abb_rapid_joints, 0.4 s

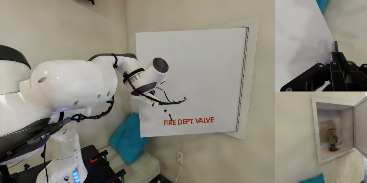R joints -127 72 107 -151 -13 134 -43, 437 8 342, 33 79 -51, -73 56 39, 8. Camera -68 -633 526, 59 78 -20, 79 -61 -5
MoveAbsJ [-127.4,72.0,107.3,-150.9,-12.7,133.7,-43.1], vmax, fine, tool0;
g_MoveTo 8.1;

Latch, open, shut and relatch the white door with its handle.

MoveAbsJ [-129.5,75.3,106.4,-143.8,-14.5,117.7,-50.3], vmax, fine, tool0;
g_MoveTo 0.0;
